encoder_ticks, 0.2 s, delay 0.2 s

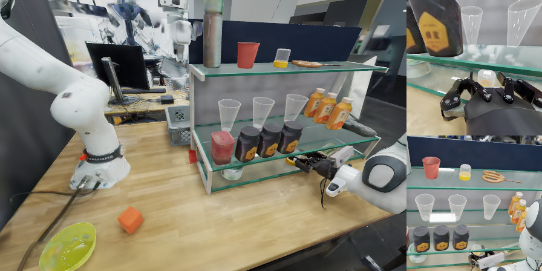R joints -26 51 12 -132 148 100 -10, 599 1 77, 96 26 -13, 27 -96 1, 72. Camera 180 577 537, 80 -25 -55, -28 -96 3
1747,2627,2185,548,3727,3188,1933,72

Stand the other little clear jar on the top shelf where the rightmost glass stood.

1745,2649,2188,572,3731,3194,1935,72
